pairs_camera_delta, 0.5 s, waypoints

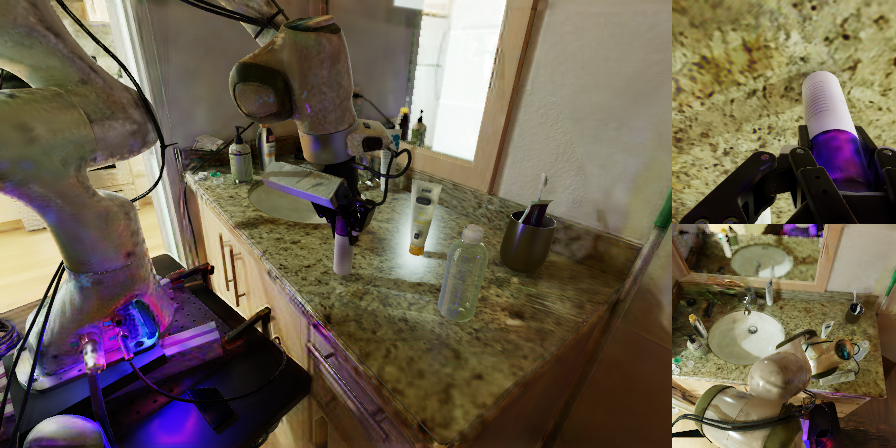R 18 21 622, 14 78 60, -77 -30 57, 36. Camera 384, 2 -89 -45

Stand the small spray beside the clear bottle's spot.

position x=-1 y=-17 z=-9 rotation rx=-0.1 ry=-0.1 rz=+0.2 grip=-36
